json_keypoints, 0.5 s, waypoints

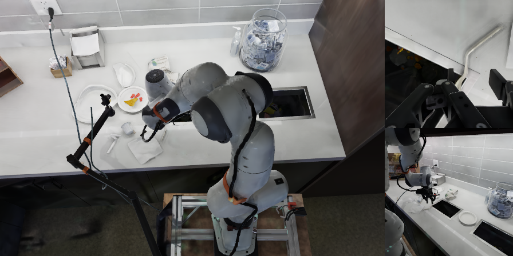R 403 304 61, -1 -1 -100, -50 86 -1, 49. Camera -231 168 1257, 45 0 -89, 1 -100 0
{"arm": {"points": [403.8, 305.1, 180.7, 420.2, 273.9, 61.0, 385.6, 333.4, 60.5]}}

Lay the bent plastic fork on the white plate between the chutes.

{"arm": {"points": [401.9, 302.0, 139.2, 412.9, 279.6, 19.1, 390.5, 324.8, 19.3]}}
